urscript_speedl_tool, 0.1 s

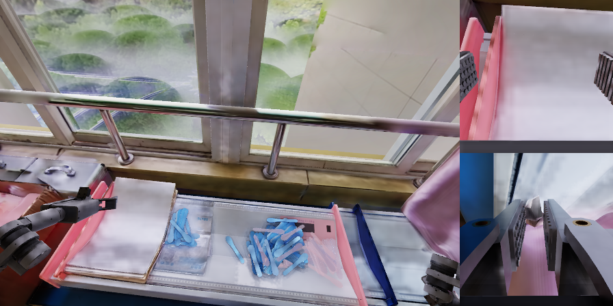R 728 797 192, 71 69 15, -21 0 98, 14. L -420 647 439, 2 69 72, 100 1 -4, 81. Base. Camera 808, 2 69 72, 100 -3 0

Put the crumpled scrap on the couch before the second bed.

speedl(in_tool([0.027, -0.039, -0.028, 0.01, 0.05, -0.03]), a=5) # right
rq_move(227) # right
speedl(in_tool([0.000, 0.000, 0.000, 0.00, 0.00, 0.00]), a=5) # left
rq_move(0) # left
set_base([0.000, 0.000, 0.00])
